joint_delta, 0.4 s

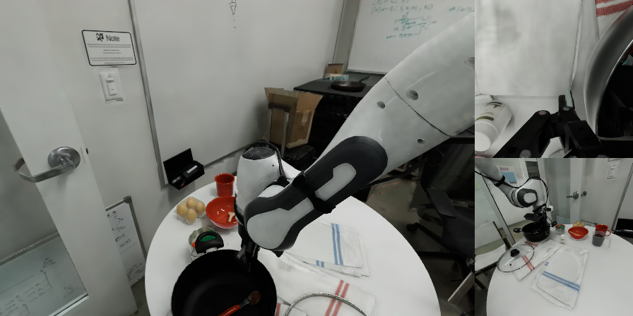R joints 24 71 -14 -77 22 146 -3, 676 150 83, 1 0 -100, -7 100 0, 39. Camera 449 519 631, 53 -71 -46, -80 -60 1

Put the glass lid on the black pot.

R511424492434496488494499
